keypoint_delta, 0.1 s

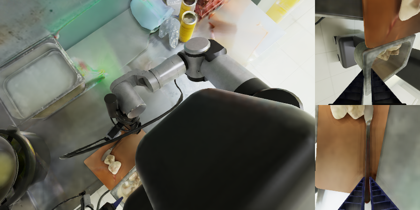R -133 759 47, -17 92 -36, -77 10 63, 12. L -164 791 -255, 45 81 39, 57 -59 57, 14. Camera 784, 0 98 21, 100 0 0

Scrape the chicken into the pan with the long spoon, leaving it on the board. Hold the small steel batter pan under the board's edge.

R519501475501498502520498486 L499500500493508491510491508
